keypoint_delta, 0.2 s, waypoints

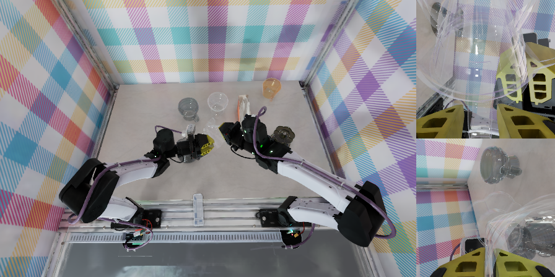R 44 632 405, -61 42 67, 37 90 -23, 5. L 4 664 358, 97 9 22, 6 -99 14, 26. Camera 854, -1 87 50, 100 1 0

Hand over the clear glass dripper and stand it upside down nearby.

R500500500502504498498495500 L502499501498521499502470506
